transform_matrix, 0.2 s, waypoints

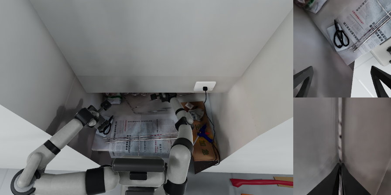R 609 -122 13, 25 17 -95, 93 23 28, 3. L 277 253 344, 31 0 -95, -63 -75 -21, 89. Camera -90 -43 1241, 50 3 -87, 3 -100 -2
right matrix: -0.265 0.933 0.245 0.609 0.959 0.228 0.169 -0.122 0.102 0.280 -0.955 0.013; gripper: 0.003
left matrix: 0.709 -0.632 0.311 0.277 -0.665 -0.747 0.000 0.253 0.232 -0.207 -0.950 0.344; gripper: 0.089

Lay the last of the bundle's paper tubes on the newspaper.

right matrix: -0.268 0.935 0.232 0.607 0.958 0.233 0.169 -0.122 0.104 0.268 -0.958 0.029; gripper: 0.000
